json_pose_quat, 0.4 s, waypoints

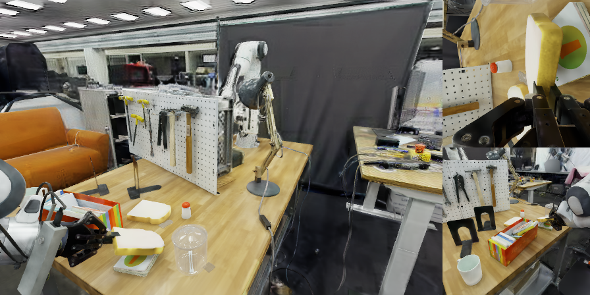R 419 14 82, 84 -29 -47, -44 15 -88, 10. Camera 141 -463 486, 83 46 -30, 49 -87 1
{"arm": {"position": [0.419, 0.014, 0.082], "rotation": [0.301, -0.497, 0.698, -0.419], "gripper": 0.010}}

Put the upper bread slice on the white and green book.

{"arm": {"position": [0.417, 0.013, 0.083], "rotation": [0.300, -0.498, 0.698, -0.418], "gripper": 0.000}}
